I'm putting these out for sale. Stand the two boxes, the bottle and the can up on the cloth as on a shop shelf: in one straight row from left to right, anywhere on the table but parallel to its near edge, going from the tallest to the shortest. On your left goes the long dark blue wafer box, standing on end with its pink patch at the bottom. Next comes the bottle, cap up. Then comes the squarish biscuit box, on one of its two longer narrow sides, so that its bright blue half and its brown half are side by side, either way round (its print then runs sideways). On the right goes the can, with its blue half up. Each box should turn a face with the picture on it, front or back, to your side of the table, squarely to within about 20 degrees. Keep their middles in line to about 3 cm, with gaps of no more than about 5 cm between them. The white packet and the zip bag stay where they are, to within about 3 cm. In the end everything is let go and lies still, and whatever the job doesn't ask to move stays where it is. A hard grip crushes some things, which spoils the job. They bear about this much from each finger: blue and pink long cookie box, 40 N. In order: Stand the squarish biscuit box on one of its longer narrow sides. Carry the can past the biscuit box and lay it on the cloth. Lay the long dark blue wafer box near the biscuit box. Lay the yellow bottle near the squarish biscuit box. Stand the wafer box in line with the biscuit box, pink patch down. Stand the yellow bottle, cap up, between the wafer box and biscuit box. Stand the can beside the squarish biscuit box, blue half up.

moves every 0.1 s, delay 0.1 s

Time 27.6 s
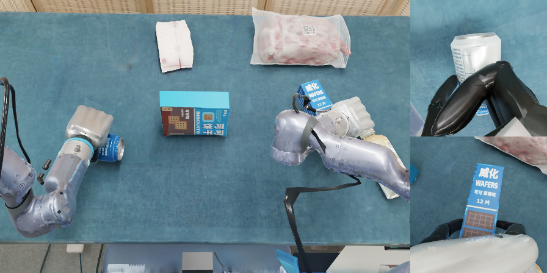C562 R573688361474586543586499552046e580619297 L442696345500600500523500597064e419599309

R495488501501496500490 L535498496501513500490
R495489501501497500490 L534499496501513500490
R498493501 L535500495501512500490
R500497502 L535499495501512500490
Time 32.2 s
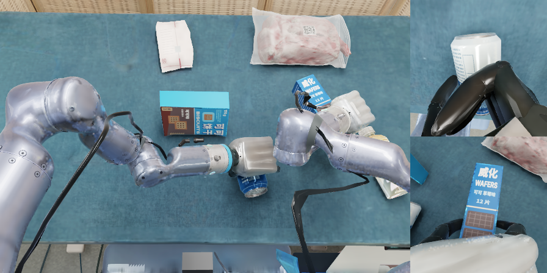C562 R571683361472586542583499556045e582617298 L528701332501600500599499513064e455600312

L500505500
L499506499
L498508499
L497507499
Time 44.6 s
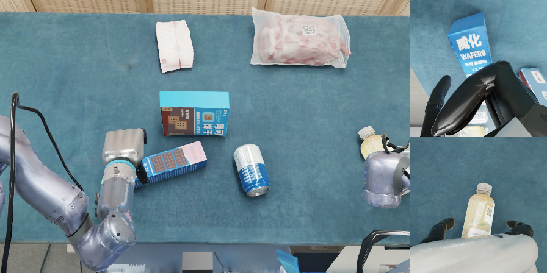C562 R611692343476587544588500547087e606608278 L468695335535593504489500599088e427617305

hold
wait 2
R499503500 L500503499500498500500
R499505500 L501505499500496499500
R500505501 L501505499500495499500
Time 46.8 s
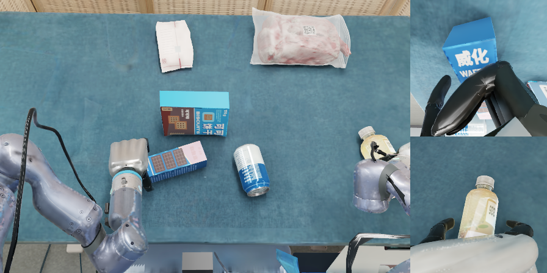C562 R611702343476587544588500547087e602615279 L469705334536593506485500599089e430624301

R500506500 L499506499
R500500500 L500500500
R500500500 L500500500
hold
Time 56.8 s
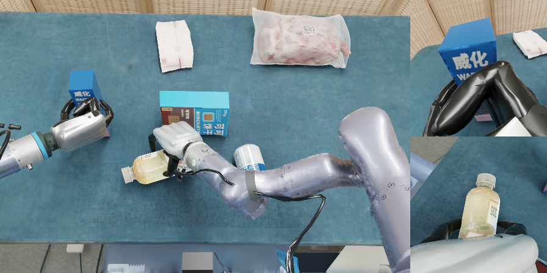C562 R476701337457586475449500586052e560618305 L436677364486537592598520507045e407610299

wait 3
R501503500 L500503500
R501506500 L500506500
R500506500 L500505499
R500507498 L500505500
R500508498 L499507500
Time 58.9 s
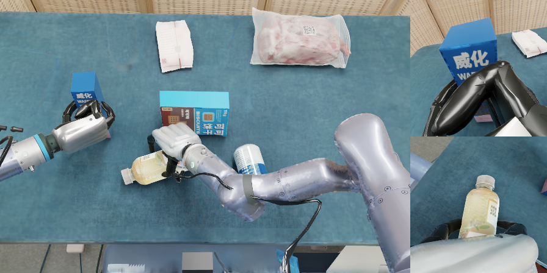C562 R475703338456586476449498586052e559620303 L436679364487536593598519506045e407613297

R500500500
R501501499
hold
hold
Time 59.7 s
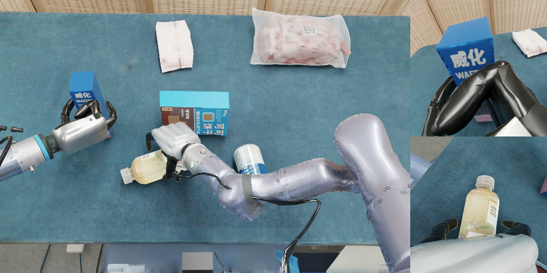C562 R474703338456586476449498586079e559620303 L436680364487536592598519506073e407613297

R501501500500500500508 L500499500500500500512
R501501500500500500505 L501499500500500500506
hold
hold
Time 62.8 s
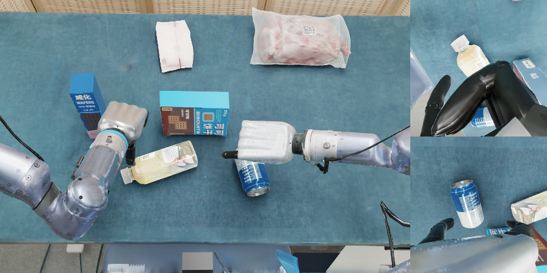C562 R527683333488598515401488497087e601626267 L465684340521598495514502599088e414606305

R515518494506493503500 L511519491501481488500
R508521499503497502500 L509520491501484493500
R501517503 L507518491500490497500
R499511504 L505516492499494499500
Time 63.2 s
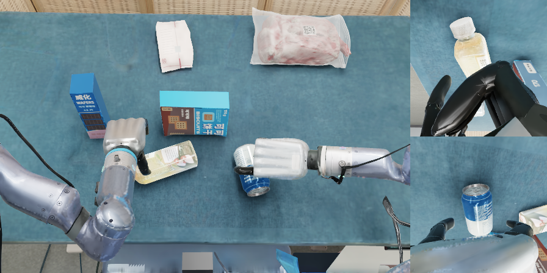C562 R532691331483596522402486487087e597630266 L469691338535593504489500599088e420620300

R498504504 L502509495500497500500
R499500502 L500504497
R499498502
R500498502
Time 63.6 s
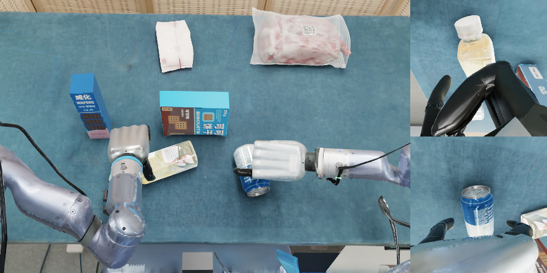C562 R532694331483596522402486487087e596631267 L470694336536593505486500599088e423624298

R500499502
R500499503
R500499502
hold
hold
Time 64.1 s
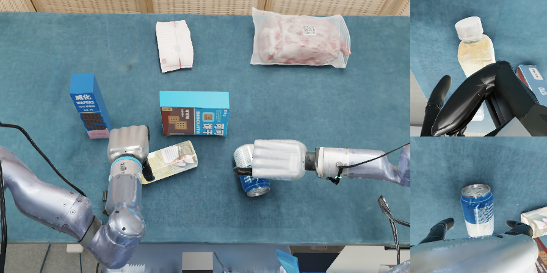C562 R532693332483596522402486487087e596631267 L470694336536593506486500599088e423625298

hold
R499502500 L500503500
R499505500 L500505500
R499506500 L501505500
R500506500 L501506500
R499507500 L501507500
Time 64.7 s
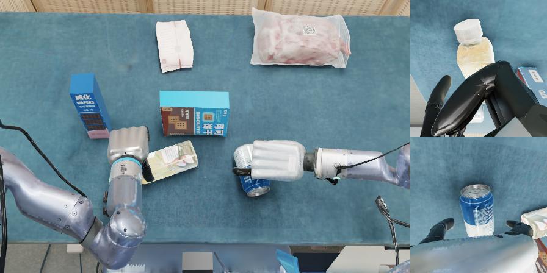C562 R531695332483596523402486487087e595632268 L470696336535593506485499599088e423625298

R499506500 L501506499
R499506500 L501506500
R500506500 L501507500
R500505500 L500506499e504498503
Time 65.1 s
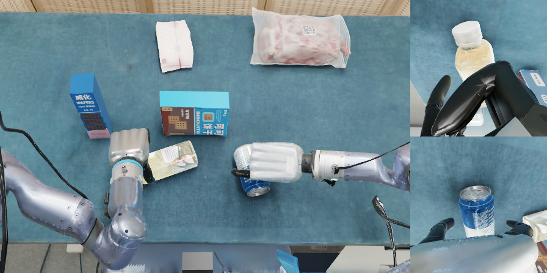C562 R531697332483596523402486487087e594633269 L470698337535593506485499599088e423626297

R500506500 L501506499e504498503
R499507500 L501506501
R499506499 L501505501
R500505499 L502506499
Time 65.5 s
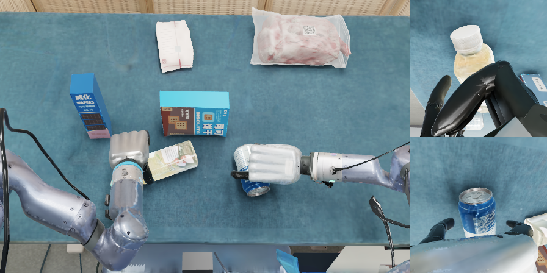C562 R531700332483596523402486487087e592633270 L469701336535593506485499599089e424626298

R500507500 L501507499
R500506500 L501506499
R500505500 L501505500
R500505500 L501505500
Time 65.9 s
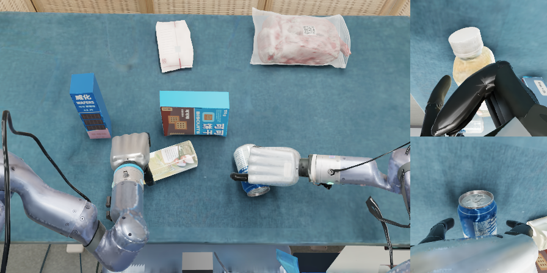C562 R531702332483596523402486487087e591634271 L470703336535593506485499599089e425627297

R499505500 L501506499
R499505500 L501506499e505499503
R499505500 L501506499e506498504
R500500500 L500500500500500500500
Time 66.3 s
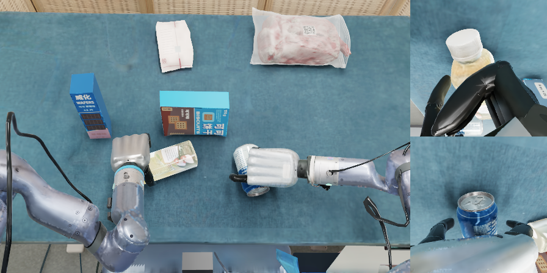C562 R530703332482596523402485486087e590635271 L470704337536593507485499599089e426627297

R500500500500500500500 L500500500
L500500499
hold
hold
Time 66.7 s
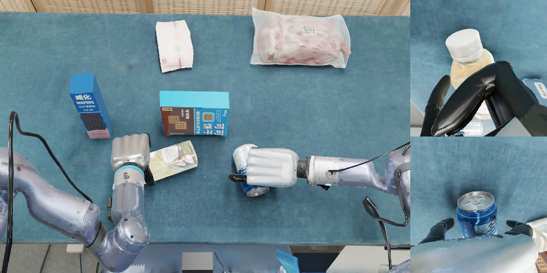C562 R530703332482596523402485486088e589635272 L470704337536593507484499599089e426627298

hold
R501502499
R503504499499501498500
R503506499
R503507500
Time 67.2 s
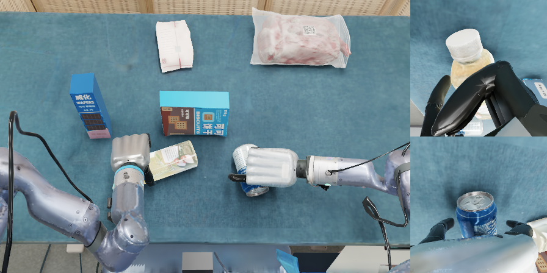C562 R530703332482596523402485487088e589635271 L470704337536593507485499599089e426627298

R500500500500500500500
hold
hold
hold
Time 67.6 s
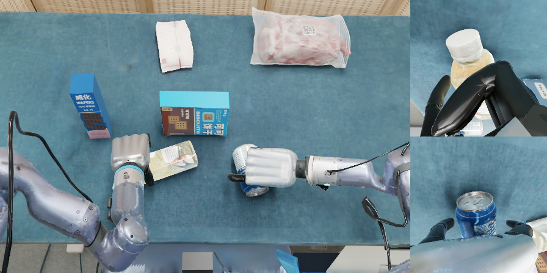C562 R530703332482596523402485487088e589635271 L470704337536593507484499599089e426627298

hold
R501501500500500500460 L500500500500500500460
R501501500500500500460 L500500500500500500460
R501501500500500500460 L500500500500500500460
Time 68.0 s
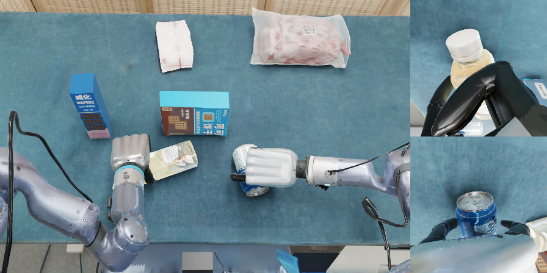C562 R530703332482596523402485487067e589635271 L470704337536593507485499599064e426627298

R500501500500500500460 L500500501500500500460
R500501500500500500460 L500500501501500500460
R500501500500500500460 L500500501501500500460
L500500501500500500460
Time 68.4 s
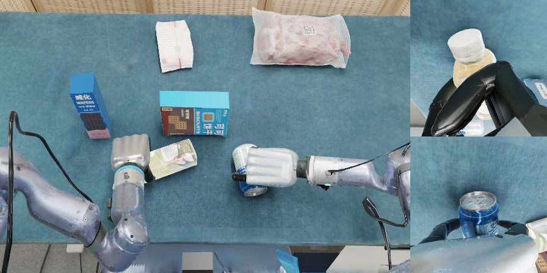C562 R530703332482596523402484487063e589635271 L470704337536593507485499599054e426626298

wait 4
R503496502499502499490 L496493501500503502490
R505492505498504499490 L493487501500505503490
R507486508495507499490 L491480504500508506490
R505481510493510500490 L491475507500511508490
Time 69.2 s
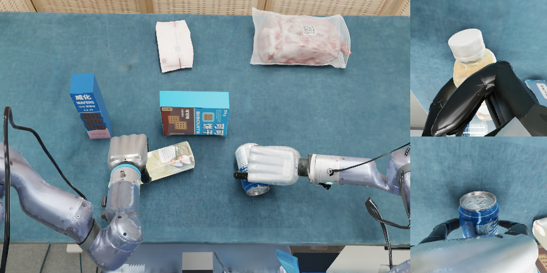C562 R532702333485597519401486492063e591634270 L467702335532595502490501599054e424623300

R504480511492511500490 L492474509500513509490
R504482511491512500490 L494476510500515510490
R503485511491512500490 L496481510500516510490
R502487511490512501490 L497484510501516510490
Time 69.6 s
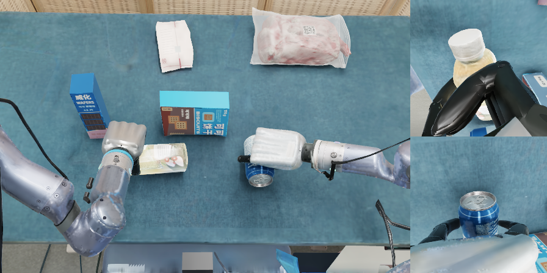C562 R534696337488599507402487512063e597631267 L464694337518598494509504599054e420612305

R501489511490512501490 L498486509502516511490
R501490511490512502490 L499486509502516511490
R499490510490512503490 L500487508503515511490
R499491510490512503490 L500488509504515510490
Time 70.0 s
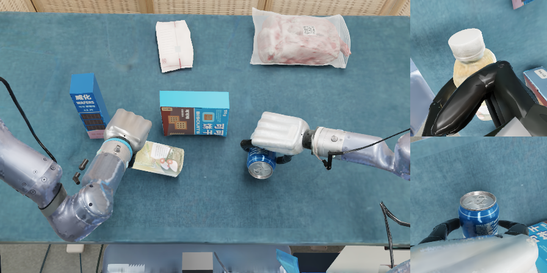C562 R535693340486599492406490532063e600627267 L462690339499600492530508595054e421601309

R499491511491512503490 L501489508504516510490
R499492511491512504490 L500489509505516511490
R499493510491511505490 L501490509505516510490
R498493510490512505490 L502490508506516510490
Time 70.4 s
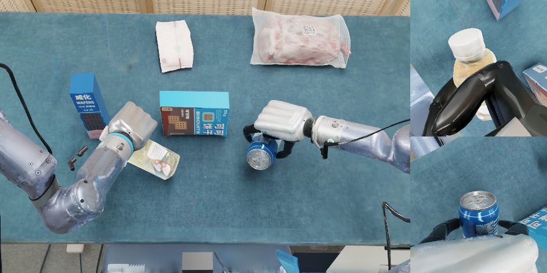C562 R536691344479596480414492551063e602623270 L461687341482598498549511586054e423594311

R498493510490512506490 L501490508507516510490
R498493510491512506490 L502491508507516509490
R498494509491512507490 L502491508507516509490
R498495510491512507490 L502491507508516509490
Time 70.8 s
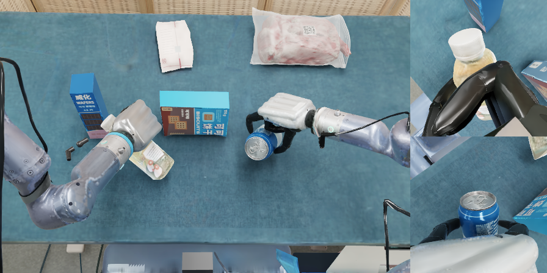C562 R535689347467589470426495567063e603619273 L460684344468594510566514574054e425590312

R498495510491512508490 L501492507509516508490
R499495511492512508490 L501492508509516508490
R498496510492513509490 L500492509510516508490
R498496510492513509490 L501492508510516507490
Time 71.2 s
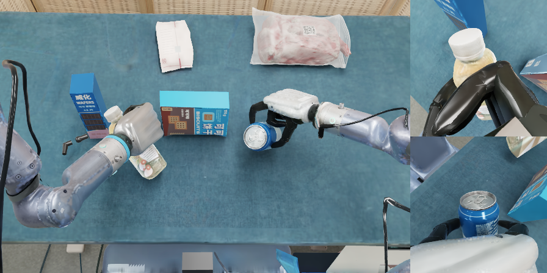C562 R535688351452581466440498580063e603618275 L460682346460587528579517559054e425589313

R498496510493513509490 L501493507511515507490
R498496510493512510490 L500493508511515506490
R497497509493512511490 L500494508511515505490
R496498509494513511490 L499494508512516505490
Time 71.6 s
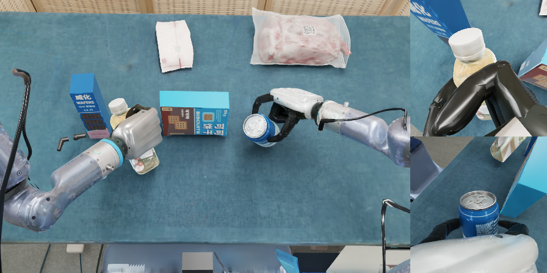C562 R535687355436570468456501590063e602618276 L460680348460578549588519543054e425590312

R497498509494513511490 L499495508512515505490
R498499509494513512490 L500495507512515504490
R497502509495513512490 L501497508513516503490
R497503509496513512490 L500499508513516503490
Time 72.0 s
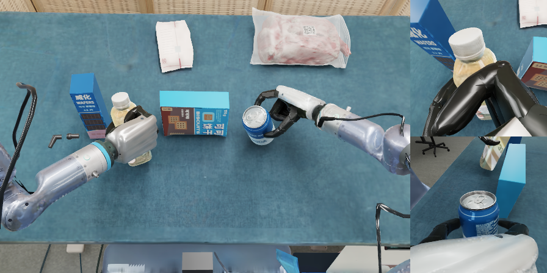C562 R534688358421556475473504596063e600622274 L459679351467565568594521526054e423593311

R498504510496513513490 L499502508513515502490
R499504510497513513490 L500503509513515501490
R499505509498513513490 L500505510513515500490
R498504509498513513490 L501505511513515500490
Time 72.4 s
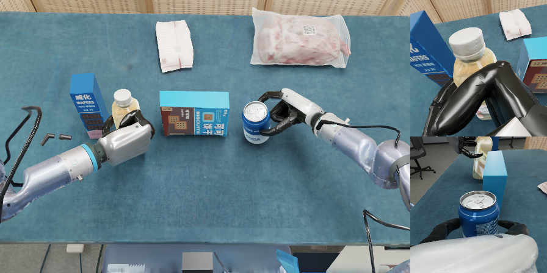C562 R534691362410542488490506599063e596630270 L458681355481551584597522509054e420601309

R498501506498508509490 L501502506509510500490
R499498504500504506490 L502501504505505499490
R499497504500504505490 L503501505504503499490
R498497502500503504490 L503502506504502499490
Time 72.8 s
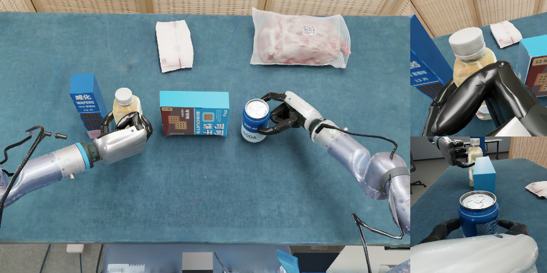C562 R534693363405532497500508600063e591635267 L457683359490541591597522500054e419609306

R498497503500503504490 L503502505503502499490
R498497503500503504490 L502502504503502499490
R499498503500502504490 L502502504503502499490
R500498503501502503490 L502501503502502499490
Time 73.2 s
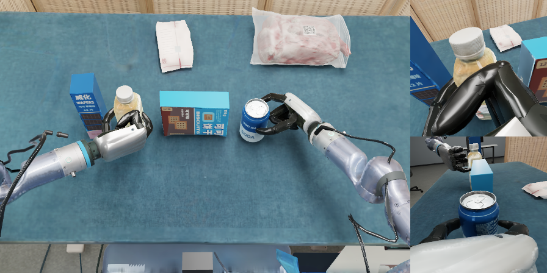C562 R534694364404529501503509600063e589637266 L457685361492537592598522500054e419613304

R498496502 L502500501
R496495501 L502499499
R497495501 L502499498
R498496501 L502498499
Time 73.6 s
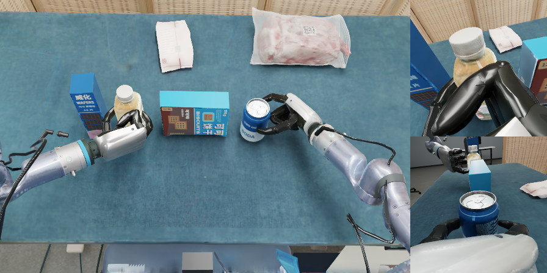C562 R535694364404528502505509599063e588638265 L457685362493536593598522499054e419614303

R498496501 L502498499
R499498500 L502498499
L502498499
L501498500
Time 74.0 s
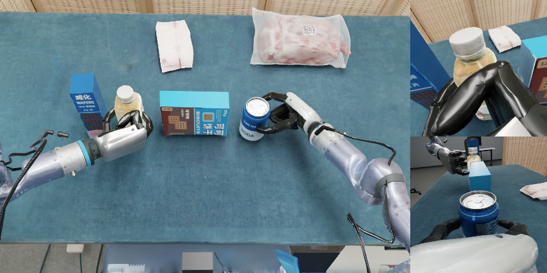C562 R534693364404527502505508600063e588638265 L457685362493536593598522499054e419615303

hold
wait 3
R500502500 L500503500
R500505500 L500506500
R500505500 L500505499
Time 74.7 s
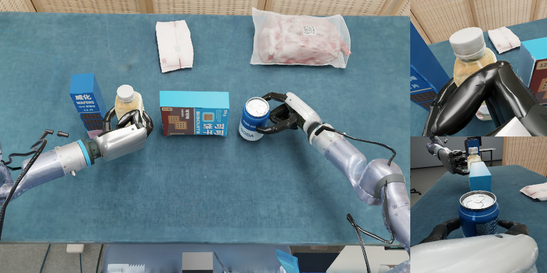C562 R534694364404527502505508600063e588639265 L458685362494536593598521498054e419615303

R500505501 L500506499
R499507501 L500508500
R500505500 L500507499
R500505500 L500508498
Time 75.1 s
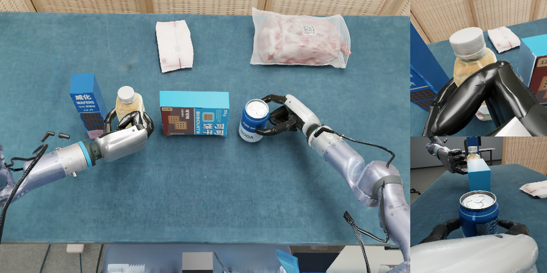C562 R534696365404526503505508600063e586640265 L458687362494535593598521498054e419617302

R500507500 L500510498
R500500500 L500500500500500500490
R500500500500500500490 L500500500
hold
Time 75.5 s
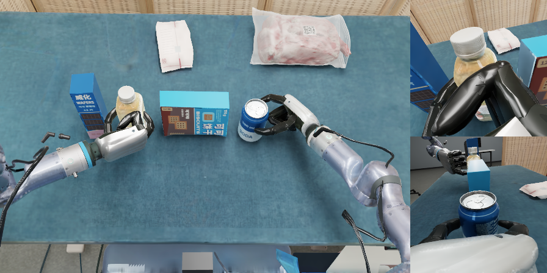C562 R534696365403526503505508600063e585640266 L458687363494534594598520499054e419618301

L501502500
L501502500
L500502500
R500504499
R501507498499500498490
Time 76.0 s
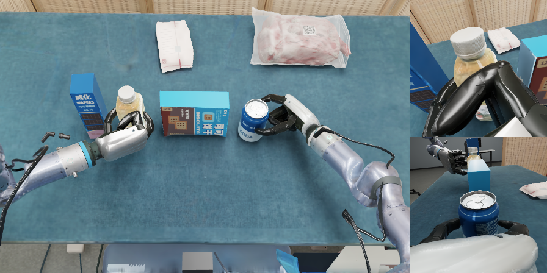C562 R534696365403525503505507600063e584640265 L458687363494534594598520499054e419618301

R500500500500500500490
hold
hold
hold
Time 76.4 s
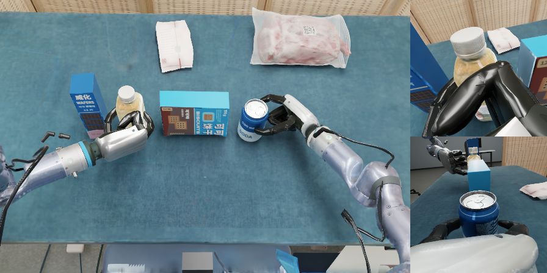C562 R534696365403525503505507600063e584641265 L458687363494534594598520499054e419618301

hold
R501501500500500500523 L500501500500500500528
R500501500500500500523 L500501500500500500528
R500501500500500500518 L500501499500500500522
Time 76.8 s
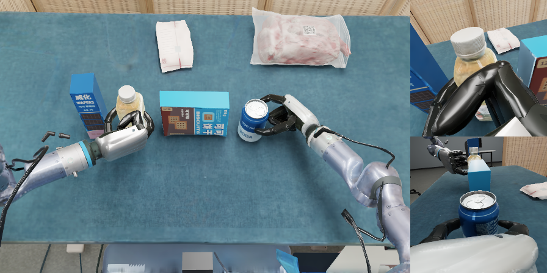C562 R534696365403525502504507600067e584641266 L458687363494534594598521498059e419618301

R500501500500500500506 L500499499500500499506
hold
hold
hold
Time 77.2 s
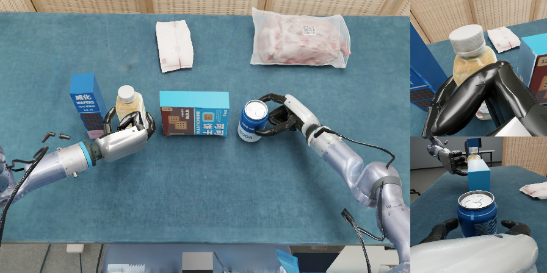C562 R534696365403525503504507600073e584640266 L458687363494535594598520498068e419618301

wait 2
R510496499 L501495490
R520491499 L501491480
R536484498 L502481468
R544479497 L501473460
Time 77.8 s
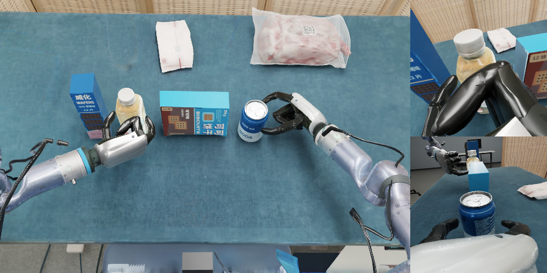C562 R539693365403525503505507600073e588638265 L458684357494534594598520499068e418615303

R542478497 L501472461
R535479497 L501474467
R524484497 L501480477
R517489498 L500486484
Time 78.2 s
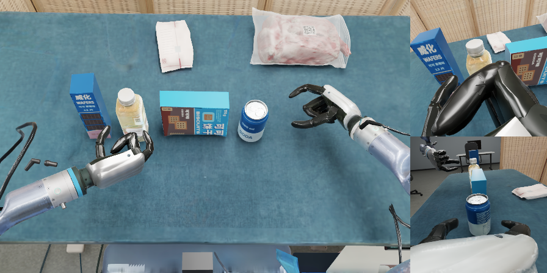C562 R555684365403525503505507600073e597631264 L459673342494534594598520499068e416607306

R507495498 L499493493
R502499499 L500498498
hold
hold
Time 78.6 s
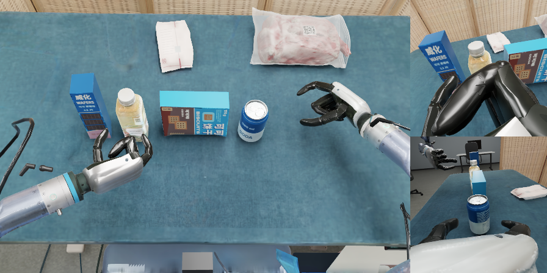C562 R558682365403525503505507600073e599629264 L459671339494535594598520499068e416605306

hold
hold
hold
hold
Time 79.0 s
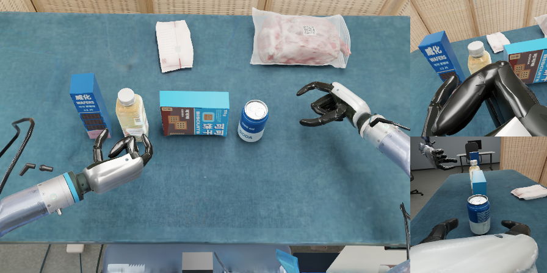C562 R558682365403525503504507600073e599629264 L459671339494535594598520498068e416605306

hold
hold
hold
hold
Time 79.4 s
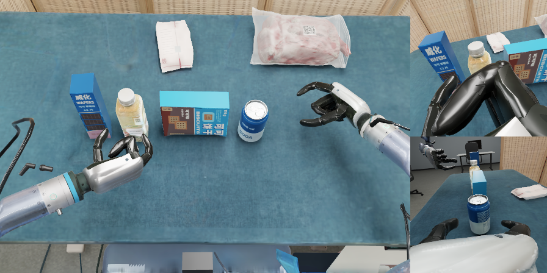C562 R558682364403525503504507600073e599629264 L459671339494535594598520498068e416605306

hold
hold
hold
